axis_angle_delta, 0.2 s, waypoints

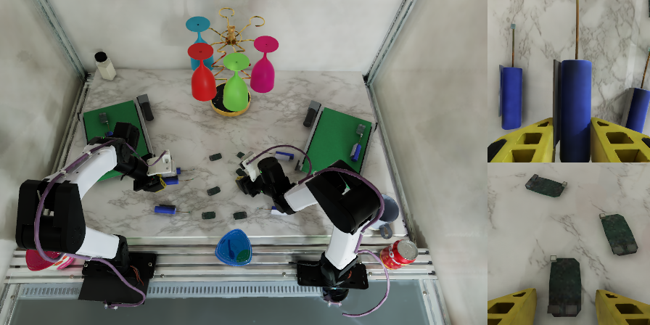R 307 -41 13, 57 56 -60, 71 -70 1, 41. L 239 213 70, 9 -49 -87, -98 -20 1, 22. Camera -175 -30 946, 49 0 -87, 4 -100 3

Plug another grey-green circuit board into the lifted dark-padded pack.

right position: -0.8 -0.7 -2.2; rotation: -0.51 0.85 0.14 3.9; gripper: 4.2
left position: 0.0 0.0 0.0; rotation: 0.26 -0.90 0.34 0.7; gripper: 0.0
